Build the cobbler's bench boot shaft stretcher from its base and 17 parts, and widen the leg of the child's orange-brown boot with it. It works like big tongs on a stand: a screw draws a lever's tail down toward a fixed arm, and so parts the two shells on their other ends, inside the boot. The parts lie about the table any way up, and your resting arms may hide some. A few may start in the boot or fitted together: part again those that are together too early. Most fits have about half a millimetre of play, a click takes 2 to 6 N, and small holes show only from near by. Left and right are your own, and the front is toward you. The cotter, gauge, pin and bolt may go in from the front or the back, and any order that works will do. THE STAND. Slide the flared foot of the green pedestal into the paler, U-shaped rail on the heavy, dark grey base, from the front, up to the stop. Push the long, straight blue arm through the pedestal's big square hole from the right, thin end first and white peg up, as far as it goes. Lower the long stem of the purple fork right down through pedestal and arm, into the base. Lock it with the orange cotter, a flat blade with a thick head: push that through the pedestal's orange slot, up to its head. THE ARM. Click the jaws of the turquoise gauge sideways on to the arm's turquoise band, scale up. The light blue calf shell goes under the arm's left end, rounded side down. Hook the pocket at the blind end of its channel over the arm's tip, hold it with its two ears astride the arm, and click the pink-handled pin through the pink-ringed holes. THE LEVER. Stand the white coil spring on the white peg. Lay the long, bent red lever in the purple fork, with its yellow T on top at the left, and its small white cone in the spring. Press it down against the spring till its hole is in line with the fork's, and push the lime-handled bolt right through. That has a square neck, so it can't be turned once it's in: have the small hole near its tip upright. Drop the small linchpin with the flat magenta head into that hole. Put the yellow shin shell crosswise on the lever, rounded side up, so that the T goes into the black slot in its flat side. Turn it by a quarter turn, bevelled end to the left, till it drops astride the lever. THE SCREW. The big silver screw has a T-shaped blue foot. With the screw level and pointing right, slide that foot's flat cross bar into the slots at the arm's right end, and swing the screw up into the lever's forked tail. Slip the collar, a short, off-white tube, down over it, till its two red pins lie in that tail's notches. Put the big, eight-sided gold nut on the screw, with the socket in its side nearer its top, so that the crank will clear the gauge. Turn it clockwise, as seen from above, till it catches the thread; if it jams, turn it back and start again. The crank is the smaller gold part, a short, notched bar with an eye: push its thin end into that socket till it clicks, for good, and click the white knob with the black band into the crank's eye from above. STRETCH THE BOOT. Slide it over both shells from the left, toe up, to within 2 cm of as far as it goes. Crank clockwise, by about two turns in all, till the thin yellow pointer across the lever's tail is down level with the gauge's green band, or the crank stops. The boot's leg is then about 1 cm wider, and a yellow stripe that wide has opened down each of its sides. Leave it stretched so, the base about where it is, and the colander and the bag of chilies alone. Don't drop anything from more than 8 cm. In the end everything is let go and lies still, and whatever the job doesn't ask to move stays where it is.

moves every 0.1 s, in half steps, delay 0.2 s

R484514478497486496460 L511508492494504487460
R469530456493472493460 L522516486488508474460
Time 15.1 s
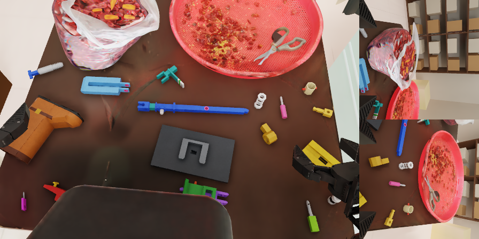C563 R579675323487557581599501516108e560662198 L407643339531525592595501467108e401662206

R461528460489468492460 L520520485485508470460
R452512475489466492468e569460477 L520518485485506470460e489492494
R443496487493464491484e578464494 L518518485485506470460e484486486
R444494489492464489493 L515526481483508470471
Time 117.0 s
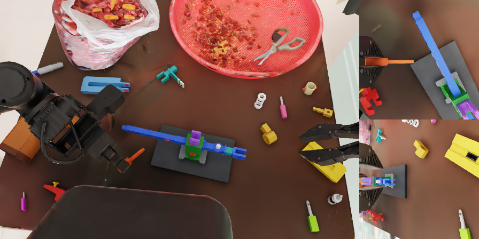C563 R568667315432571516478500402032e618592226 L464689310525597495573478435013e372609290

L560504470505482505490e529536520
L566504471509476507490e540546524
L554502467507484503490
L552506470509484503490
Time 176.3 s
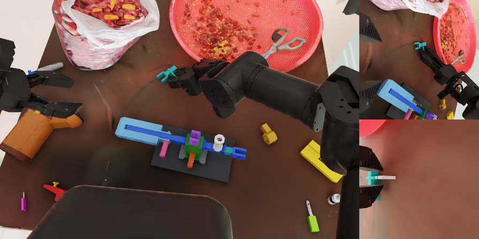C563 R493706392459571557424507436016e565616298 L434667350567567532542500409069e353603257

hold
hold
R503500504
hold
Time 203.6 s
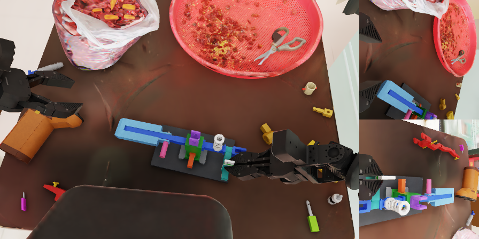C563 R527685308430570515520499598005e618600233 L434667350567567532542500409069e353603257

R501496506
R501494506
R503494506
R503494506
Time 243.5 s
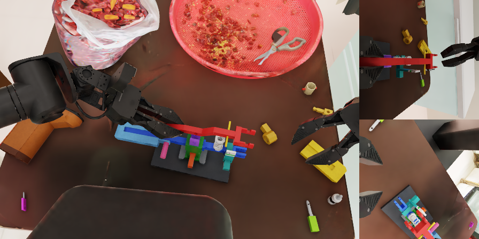C563 R568671313443581484442475578048e615611244 L498674329584550481478500403014e378622293

R525532476514470484500
R526532474514470484500
R525532468512470484500
R525532466512470484500
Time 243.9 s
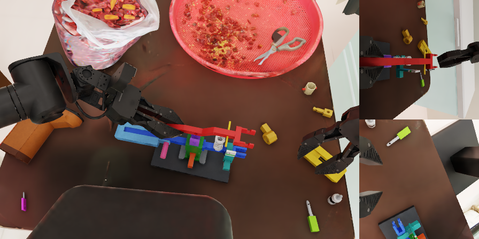C563 R575679308459589482422476558048e615613245 L498674329584550481478500403014e378622293

R523530464514470484500
R522530460514470484500
R521530456512468484500
R518528449512468484500
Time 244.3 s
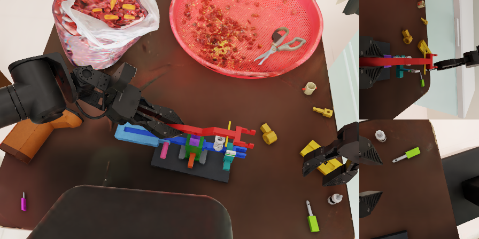C563 R580686301474595484409482537048e616611243 L498674329584550481478500403014e378622293

R515526441512470484500
R511518431512472484500
R503514431508476487500
R504510437506480487500
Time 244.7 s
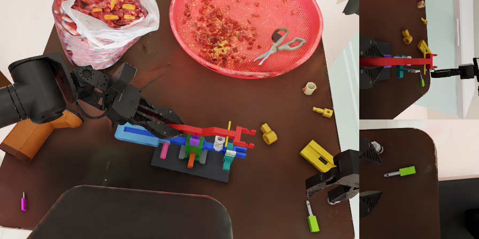C563 R583692291488599490401490514048e618602237 L498674329584550481478500403014e378622293

R502508459503490493500
R502514473501494496500
R501524482501494496500
R499524480
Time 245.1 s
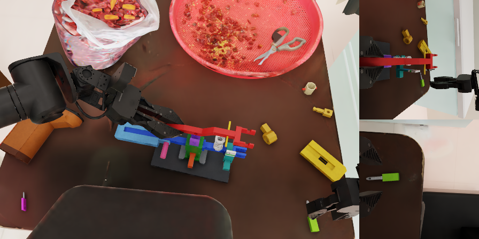C563 R584694281496600493400496502048e618589231 L498674329584550481478500403014e378622293

R498520484502496498500
R500516488
R498512488
R500512490500498498500
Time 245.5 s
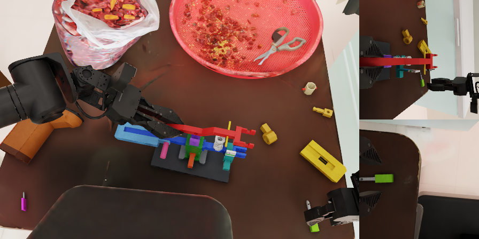C563 R584698278498600495400498499048e618588230 L498674329584550481478500403014e378622293

R500510490
R500510490500498500500
R501510492
R501506494
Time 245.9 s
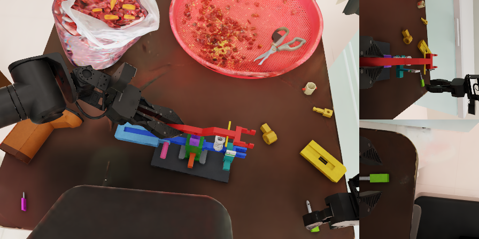C563 R584700276499600495400499497048e618588230 L498674329584550481478500403014e378622293

R499504496
hold
hold
hold
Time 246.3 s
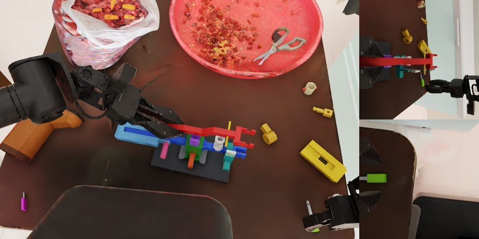C563 R584701276499600495400499497048e618588230 L498674329584550481478500403014e378622293

hold
R500512500500498498500
R500522500
R498524498
R500514498
R500510500
R500512500
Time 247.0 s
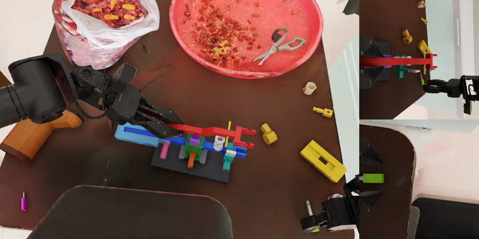C563 R584705275500600495400500496048e618590231 L498674329584550481478500403014e378622293

R498514500
R498514500
R500514500
R500512500
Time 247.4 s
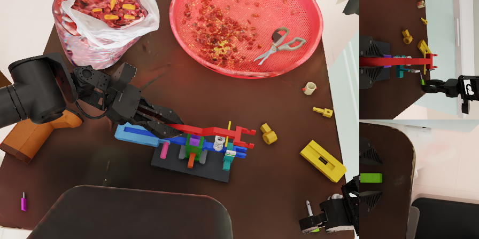C563 R584707275500600495400500496048e618592231 L498674329584550481478500403014e378622293

R500506500
hold
hold
hold
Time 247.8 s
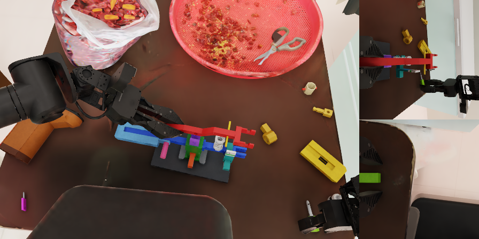C563 R584709275500600495400500496048e618593231 L498674329584550481478500403014e378622293

R500502500500500500461
R500500500500500502461
R498500500500500502470
R502500500500500498488
R502500500500500500491
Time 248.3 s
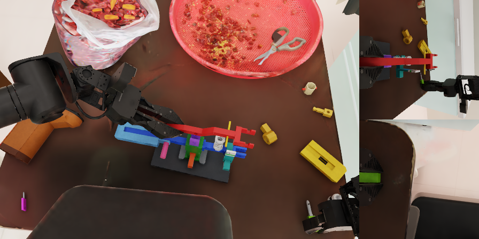C563 R583709275499600495400499496019e618593231 L498674329584550481478500403014e378622293

R496500501500500502491
R502500500500500500491
hold
hold
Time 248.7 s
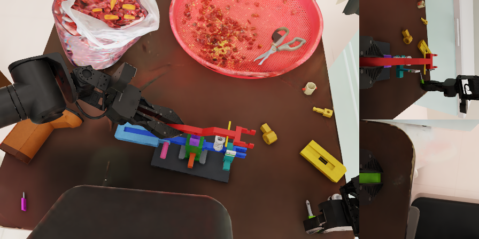C563 R584709275499600495400499496018e618592231 L498674329584550481478500403014e378622293

R490456502
R481414505
R464424518504502499490
R449454522504504499490
R436466518502504500490
R457480513
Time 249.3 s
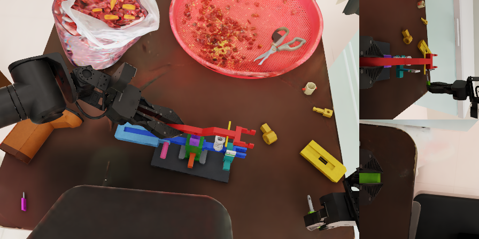C563 R578696276500600495400500498018e618588230 L498674329584550481478500403014e378622293

R453486511502502502490
R442482515502504502490
R426478516501504504490
R453488511
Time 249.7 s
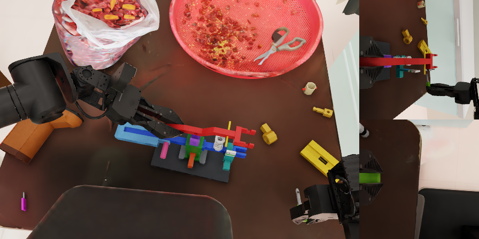C563 R569692279501600496400501502018e618592232 L498674329584550481478500403014e378622293

R451488512503502504490
R440484516502506500490
R424482518502504502490
R447488512
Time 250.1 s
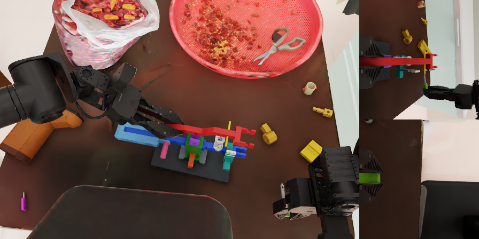C563 R559689282501600496400501505018e618601235 L498674329584550481478500403014e378622293

R450488514503502504490
R440486518502506502490
R424484516503504504490
R451488510
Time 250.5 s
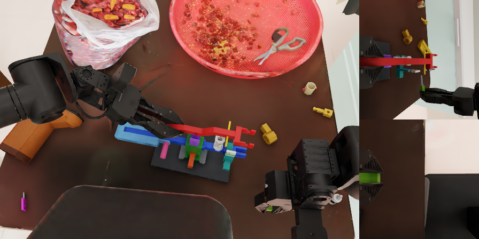C563 R548686285500600497400501509018e616612240 L498674329584550481478500403014e378622293

R449488510503502504490
R440486516502506500490
R422484516502504502490
R449490510e483506545
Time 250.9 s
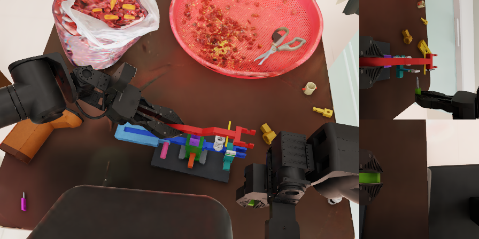C563 R537684287500600498401501512018e611623247 L498674329584550481478500403014e378622293

R455490511502502502490
R444490517
R424488518502504502490e461496577
R455490513
